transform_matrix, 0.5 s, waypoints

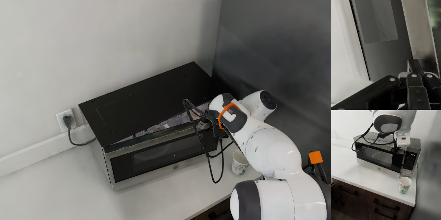R 651 -195 280, 50 22 -84, 86 -23 45, 0. Camera -77 287 1253, 66 -25 -71, -35 -94 0
matrix: 0.090 0.862 0.498 0.651 0.949 -0.226 0.221 -0.195 0.303 0.453 -0.838 0.280; gripper: 0.000

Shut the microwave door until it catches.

matrix: 0.108 0.871 0.479 0.726 0.945 -0.240 0.222 -0.210 0.309 0.428 -0.849 0.267
